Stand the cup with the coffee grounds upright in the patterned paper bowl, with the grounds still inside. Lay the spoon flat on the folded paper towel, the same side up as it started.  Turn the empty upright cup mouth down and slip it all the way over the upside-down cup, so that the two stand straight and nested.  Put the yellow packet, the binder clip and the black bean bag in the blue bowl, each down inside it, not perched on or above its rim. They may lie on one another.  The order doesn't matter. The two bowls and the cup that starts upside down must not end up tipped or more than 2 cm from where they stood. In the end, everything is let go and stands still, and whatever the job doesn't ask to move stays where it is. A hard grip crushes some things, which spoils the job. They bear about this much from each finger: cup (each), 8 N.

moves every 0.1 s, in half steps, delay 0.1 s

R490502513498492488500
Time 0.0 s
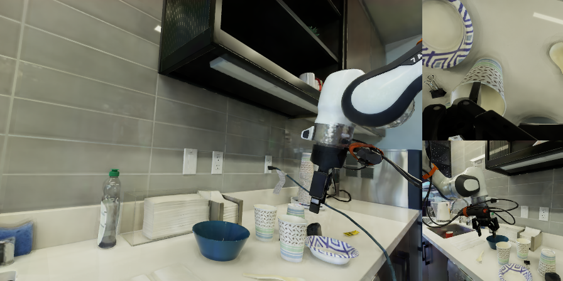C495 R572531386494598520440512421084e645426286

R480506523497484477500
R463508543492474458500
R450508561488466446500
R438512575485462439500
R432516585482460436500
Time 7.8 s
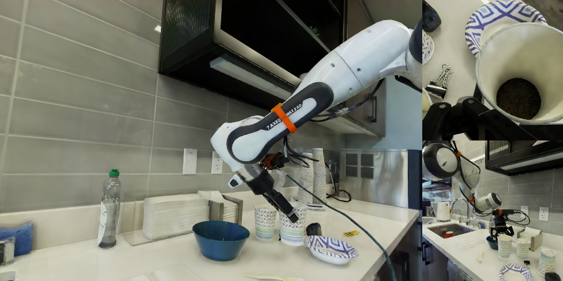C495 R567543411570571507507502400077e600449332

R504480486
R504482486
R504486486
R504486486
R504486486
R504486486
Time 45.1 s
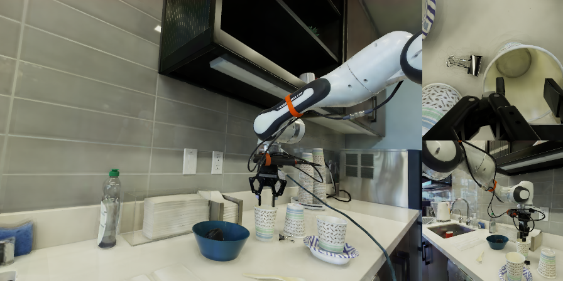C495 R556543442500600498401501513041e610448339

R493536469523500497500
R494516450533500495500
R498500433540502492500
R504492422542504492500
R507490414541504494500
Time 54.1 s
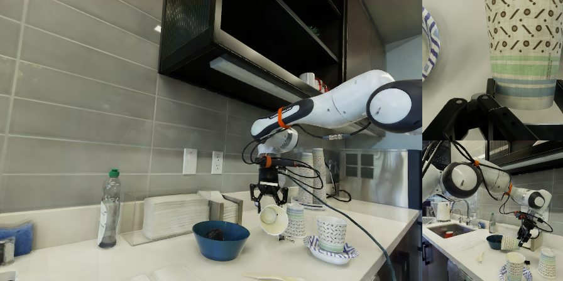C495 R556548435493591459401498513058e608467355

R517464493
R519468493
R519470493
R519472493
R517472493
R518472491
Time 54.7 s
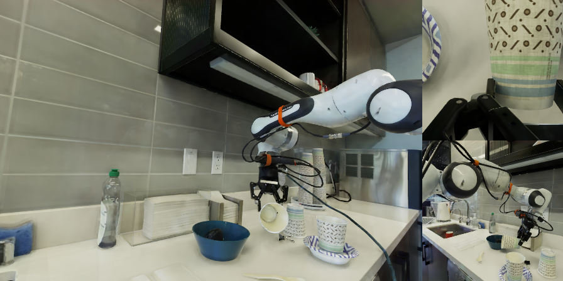C495 R556547434493591458401498513058e608467355

R515476494
R511482496
R507492497
hold
R502504500
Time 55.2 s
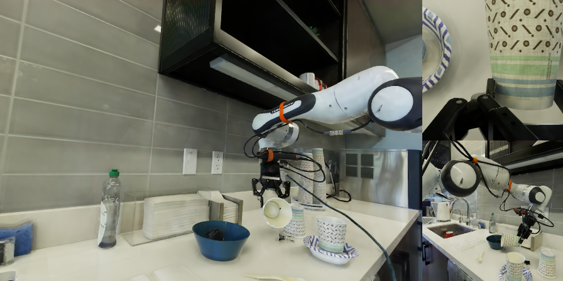C495 R558543434495590458401500512058e608466354

R500506500
R500506500
R500506500
R500506500
R500506500
R498506500
R498504500
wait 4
R503486505508494511500
R507472509517488523500
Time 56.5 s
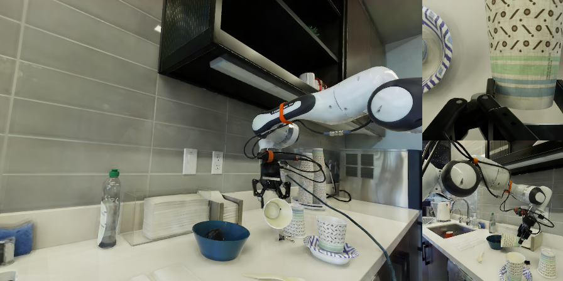C495 R558544434495590458401500511058e609465354

R516448513528478539500
R523426508535472550500
R529410498540470557500
R530406490544468557500
R531414485546468556500
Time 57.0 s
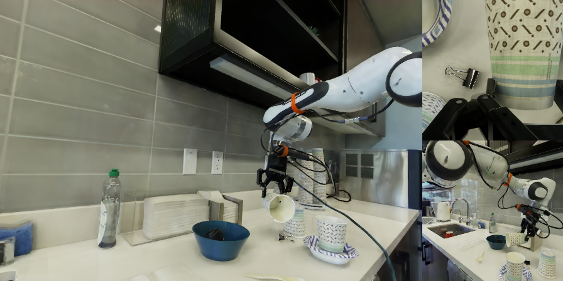C495 R561535442479595475403477493058e615453347

R529422484548466554500
R530430487553466551500
R533436493555468549500
R539440498558470545500
R542442505560470544500
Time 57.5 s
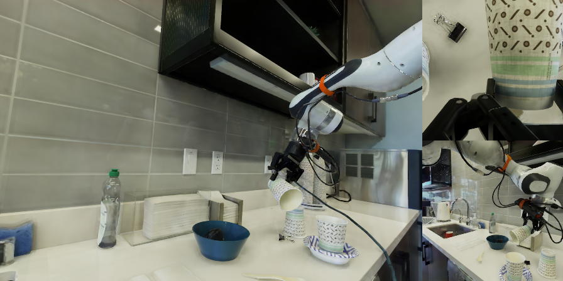C495 R567522445452588497419455462058e626439333

R545446509565472540500
R546448515567474539500
R550454520569478535500
R553456522570480533500
R558462527572482530500
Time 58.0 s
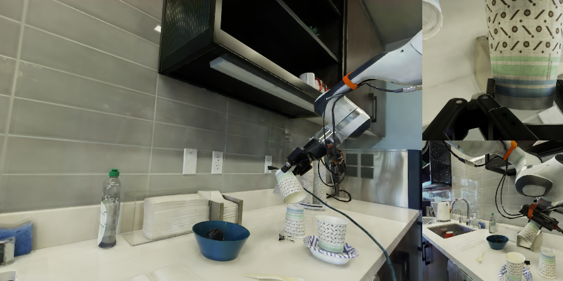C495 R575513451430569518441458431058e633434325

R560464532574484530500
R561466534575488526500
R560466534573490526500
R550482528561492522500
R541498525552494518500
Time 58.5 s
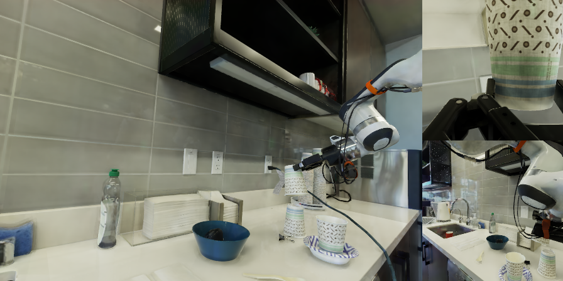C495 R586507457417542536454485412058e637433325

R525518518535496511500
R512530514521498507500
R503528509512500504500
R499520506508500503500
R499512504506500503500
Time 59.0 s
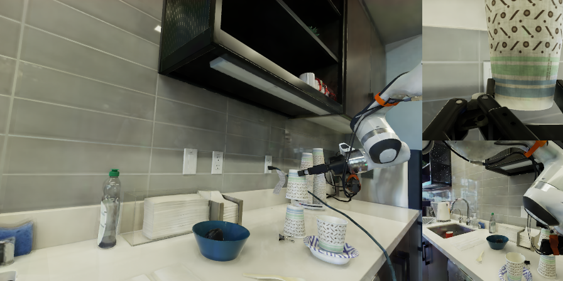C495 R591512460414532540457498410058e639435329

R499508504505500505500
R501502504505502505500
R501500504505502505500
R501496504
R502494502
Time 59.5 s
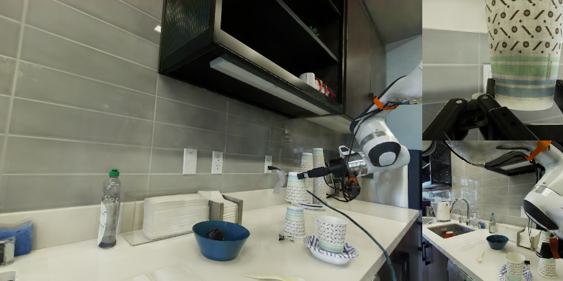C495 R590514460414531540457499410058e638436330

R502494502
R502494502
R502496502
hold
hold
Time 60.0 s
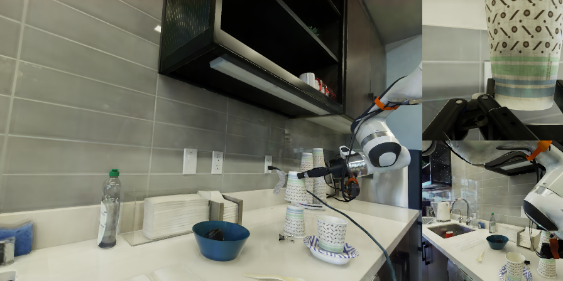C495 R591514460414529541457500410058e639436330

hold
hold
hold
hold
hold
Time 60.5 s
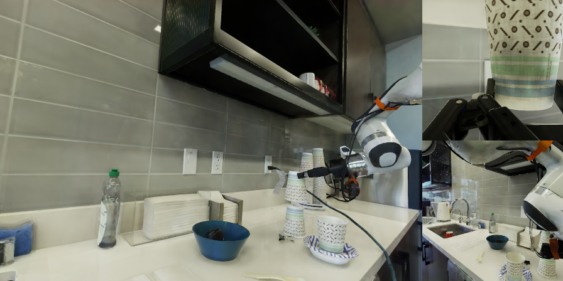C495 R591513460414529541457500410058e639436331

hold
R500522500
R498542502500500498500
R498568502
R498584502
R499592504
R499594504
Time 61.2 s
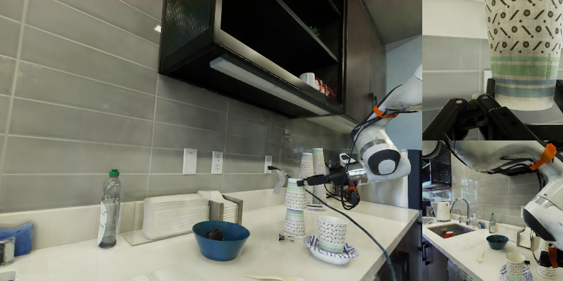C495 R590523460414529541457500410058e638438334

R499580504
R499568504
R499554506
R499544506
R499532508
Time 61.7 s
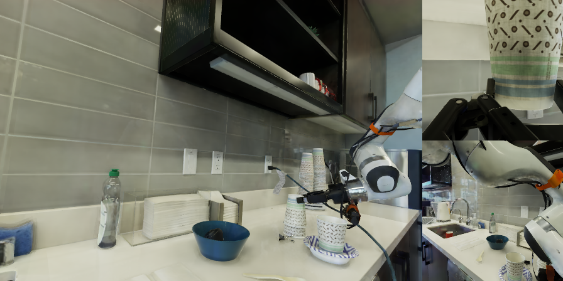C495 R590538459414530541457500410058e638443341

R498526510
R498518510
R498514512
R498508512
R498502512
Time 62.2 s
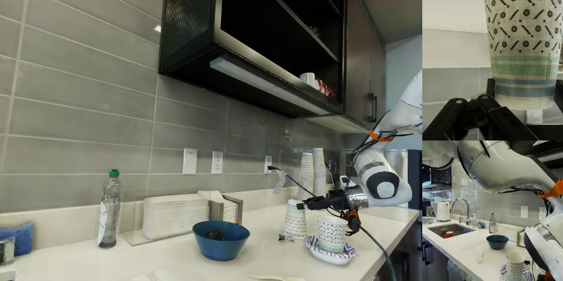C495 R590543459414530541457500410058e638444343

R498500512
R498498512
R498498512
R498498512
R498500510
R499502508
R499502504
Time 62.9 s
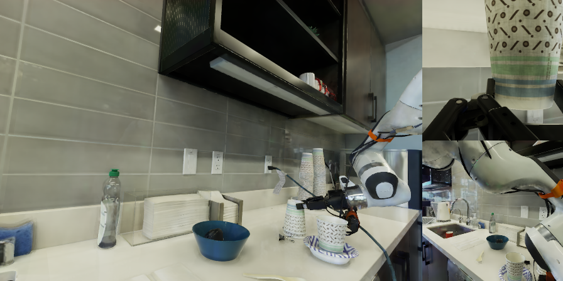C495 R590543460414529542457500410058e638445344

hold
hold
hold
hold
R500500498500500500515
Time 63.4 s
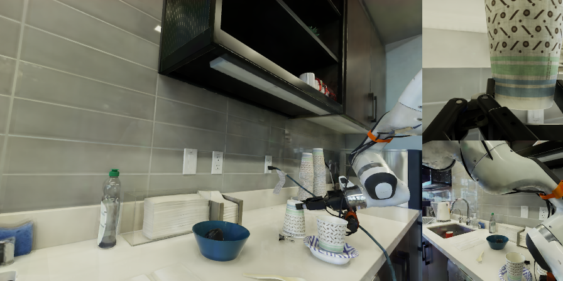C495 R590543461414529541457500410058e638446345

R500500498500500500515
R500500498500500500512
hold
R509476493
R518452489
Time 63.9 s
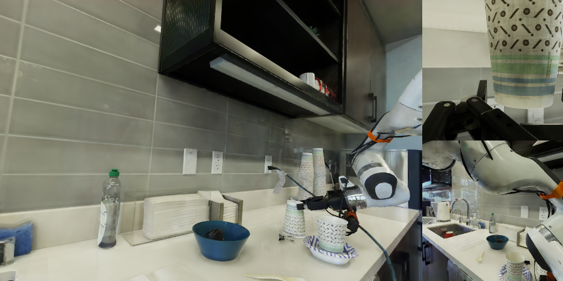C495 R590543461414529541457500410073e638445344

R517428484497500491500
R516410478493498483500
R495402467485498465500
R478400460479500450500
R448416447477500440500
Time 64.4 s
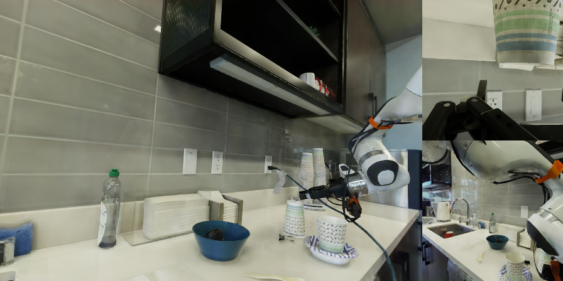C495 R592532460416537539459502409073e638440338

R427432438477502438500
R421470433477502438500
R424504431479502438500
R443546440479502440480
R459572451479502440480
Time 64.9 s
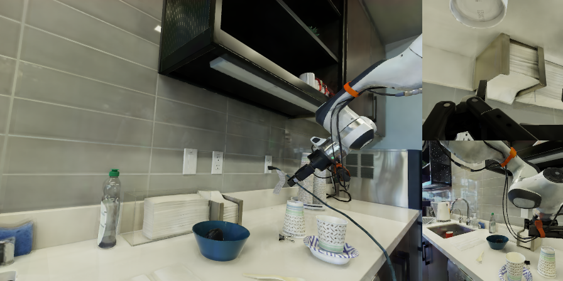C495 R577523451436572527464504407071e632433325

R477592464479502440484
R485606479479502440492
R491618495479500440500
R493624507479500440500
R494624511477498442500
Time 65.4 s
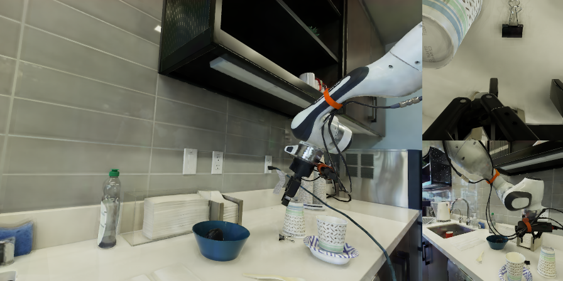C495 R571542442469594513468503405052e625436328

R494620515478498444500
R493604519484500457500
R494588523491502468500
R499568522495502479500
R501550520500502486500
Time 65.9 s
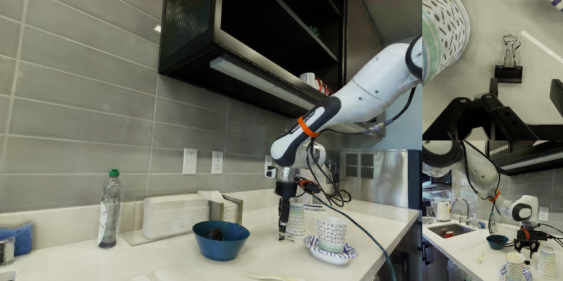C495 R570566441497600499471498404052e614448341

R503530517501502492500
R502518512503502494500
R504508511505502495500
R505504509505502495500
R502500510507502497500
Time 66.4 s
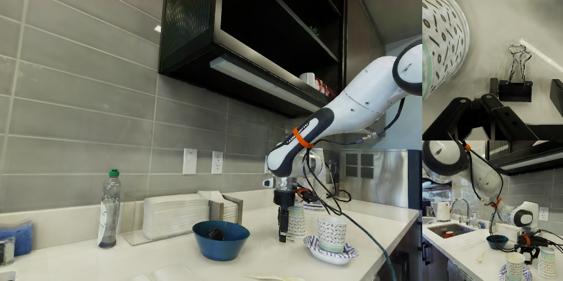C495 R571571441499600498471497404052e612451344

R502498510507502497500
R500496510507502497500
R500496510505502497500
R499496508505502497500
R499496508505502497500
R499496508505502497500
R497496506
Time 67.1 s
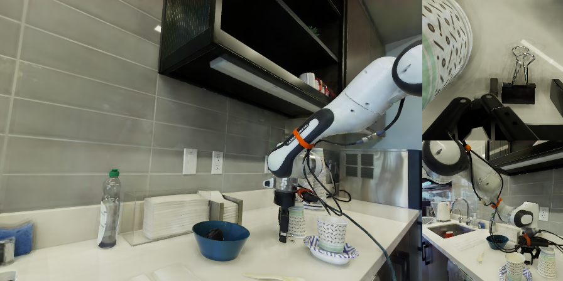C495 R572571442499600499471498404052e612452344

R497498504
hold
hold
hold
hold
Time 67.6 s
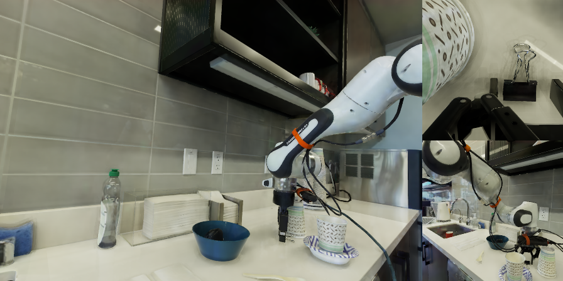C495 R572571442500600500470500405052e611451343

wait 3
R500500500500500500460
R500500500500500500460
R500500500500500500460
R500500500500500500461
R500502500500500500468
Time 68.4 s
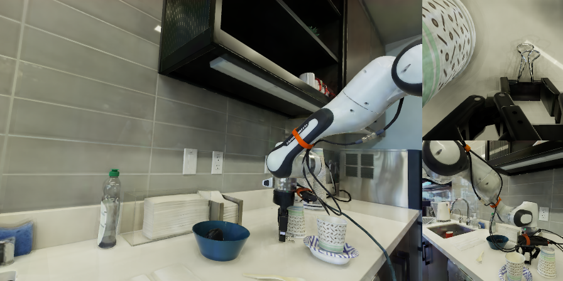C495 R572571443500600500470500405032e611451343

R500502500500500500469
R500502500500500500469
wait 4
R497480495
R491460493498504500490
R467430477494518501490
R446406459490532500490
R417382436486548500490
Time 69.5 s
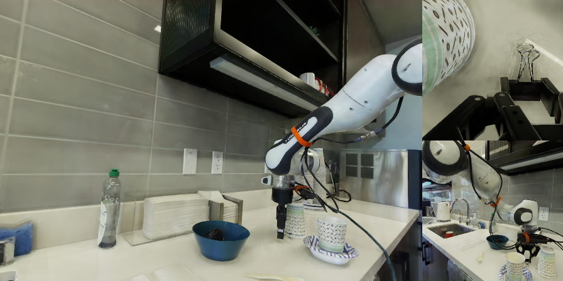C495 R569567443501600499465500406032e611451343

R399370419482560499490
R383378407478570497490
R374392401476576496490
R364426398473584494490
R358456399471588489490
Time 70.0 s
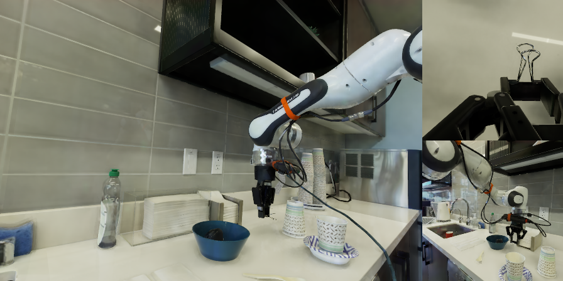C495 R548548429501599489431493428032e606448337

R354484400472590485490
R349502405470588483490
R359512417472580484490
R372512427474572484490
R399518446480558487490
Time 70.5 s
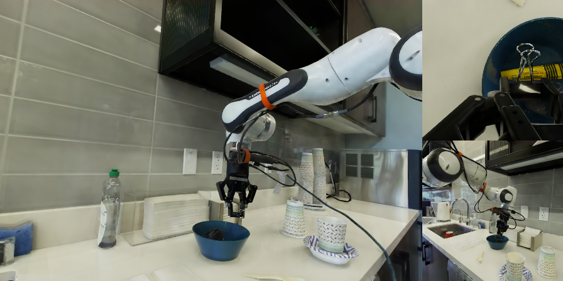C495 R522545410500597474403494477032e596455336

R420524457481546489490
R446540471485530494490
R465552480488520496490
R478550486490512500490
R483542491493506503490
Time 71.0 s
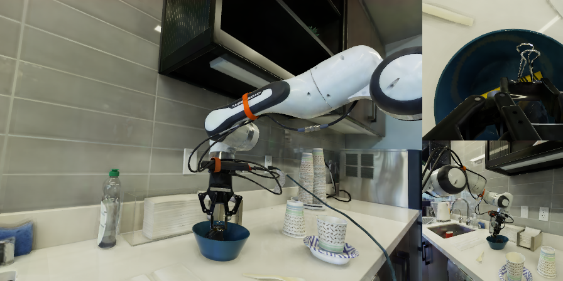C495 R510556403501595467400502502032e589464338

R485528494495504505490
R485516494495504505490
R491508493495502505490
R497504493495502507490
R495498493495502507490
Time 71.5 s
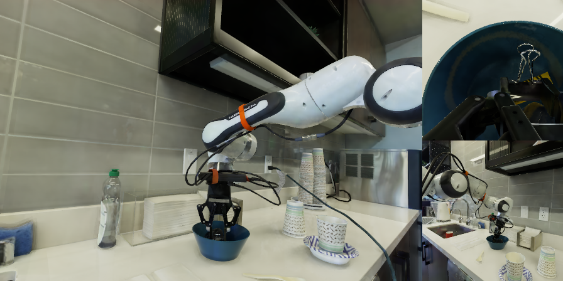C495 R510562403502594467400503503032e587467339

R495496491495502507490
R497494491495502507490
R497492491495502507490
R498492490495502507490
R498492490495502507490
R499492492495500505490
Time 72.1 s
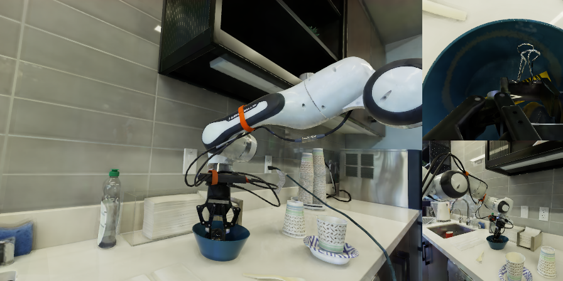C495 R510562403501594467400502504032e587467340

R503492492
R503492494
R503492492
R503492494
R503494494
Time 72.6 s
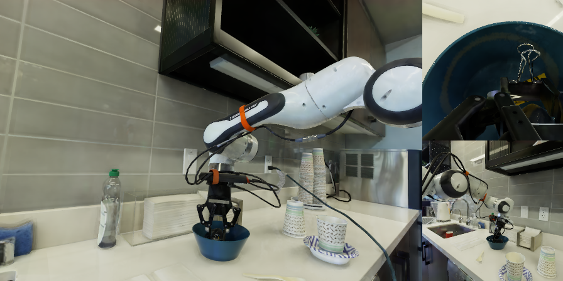C495 R510562403499594465400500504032e588467340

R501496496
hold
hold
hold
hold
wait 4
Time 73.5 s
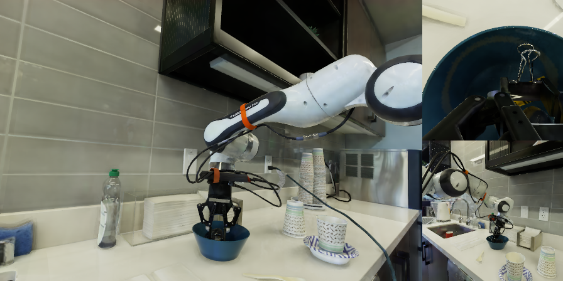C495 R510561402499594465400500503032e588466339

R502502502500502500514
R502502502500502500512
R500502502500500500512
R500502502500500500505
R502478500
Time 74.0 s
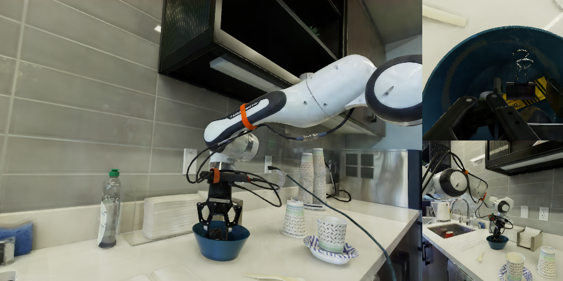C495 R510561402499594465400500503044e588466339

R502456500502498500500
R516434490505484505500
R527420482509470509500
R555410462516446515500
R576404443522426518500
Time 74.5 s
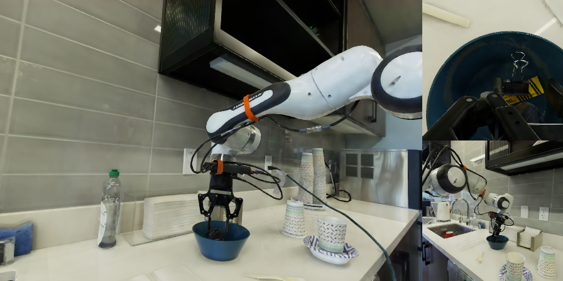C495 R511551402498595468401495492044e592459335

R592420427525416520500
R604434415527412518500
R609480410528410516505
R611518412526410514505
R604566419526406512500
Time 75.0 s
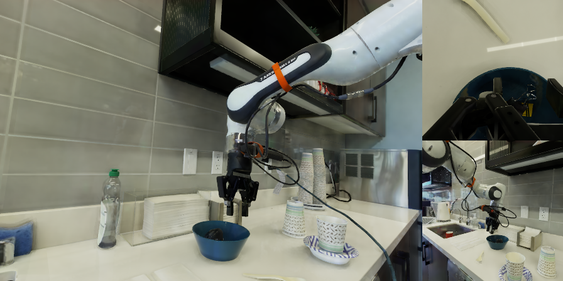C495 R524541392499598480417488445047e604441324

R596594428528402513500
R580604440527408508500
R569600448525414506500
R548580463521432505500
R534564475517446505500
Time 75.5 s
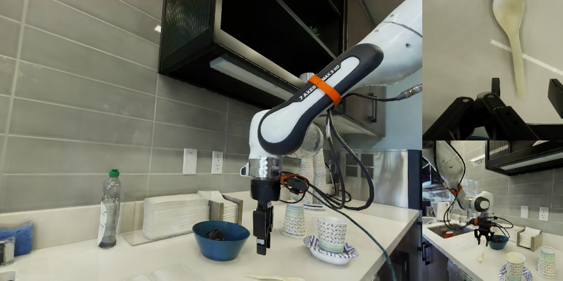C495 R539559380501600493460495409049e614434314

R518548489514466504500
R508538499510478504500
R501528504508488501500
R497524508506492501500
R495518509506494501500
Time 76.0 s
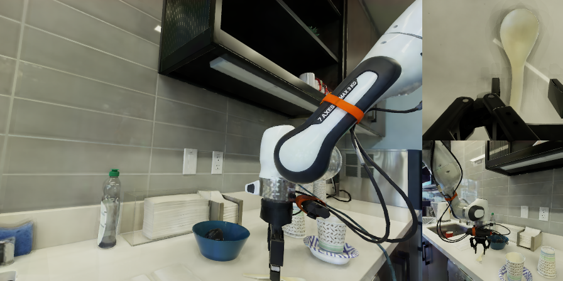C495 R543568376501600498476498403049e614433314

R495516507506494501500
R493512509504494501500
R493508509504494501500
R490504513504494501500
R488502512506496501500
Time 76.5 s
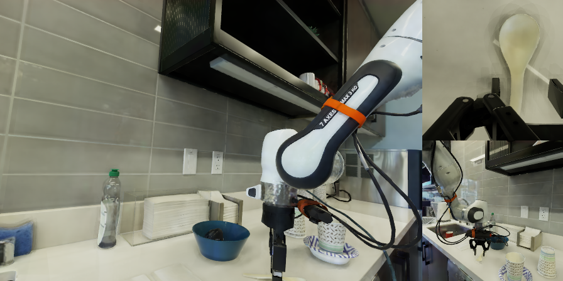C495 R544570376501600498476498403049e614434314

R488502512506496501500
R488502512504496501500
R491504509
R493502509
R493502507
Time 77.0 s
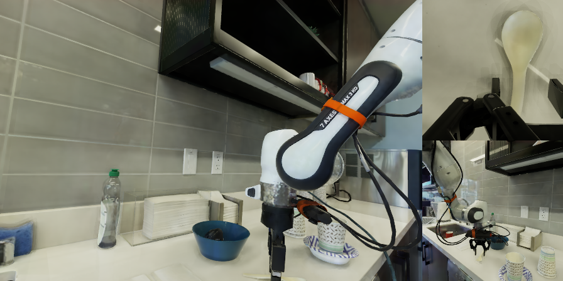C495 R544571376501600499478500403049e613434314

R495500507
R495498505
R497498506
hold
hold
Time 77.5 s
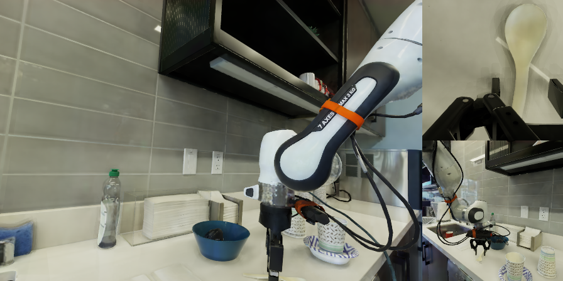C495 R542571377500600500478500402049e613434315

R504500499
R504500499
R504500499
R503500496
R503500496
R503500496
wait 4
R500498500500500502460
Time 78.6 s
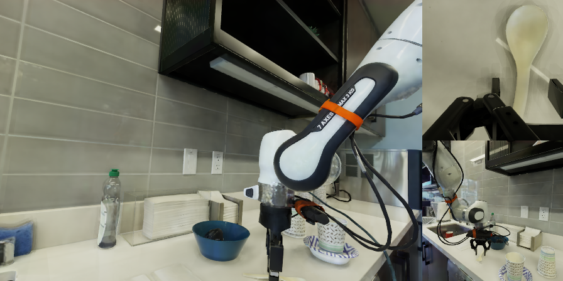C495 R543571377501600500478500402049e613434315

R500498500500500502460
R500498500500500502460
R500498498500500502464
R500498498500500502473
R500498498500500502482
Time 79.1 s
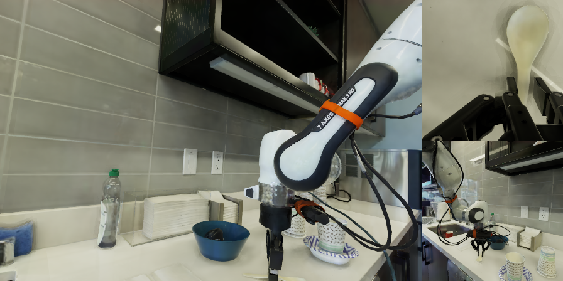C495 R543571377501600500479500402016e613434315

R500498498500500502489
R500498498500502502489
R500498498500502502490
hold
hold
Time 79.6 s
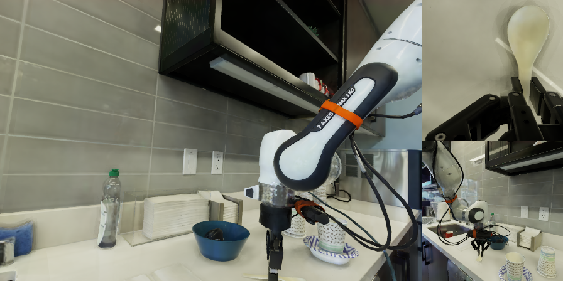C495 R543571377501600500478500402011e613434315

hold
hold
R496480497
R493462495
R466444483502506500490
R442432469500510498490
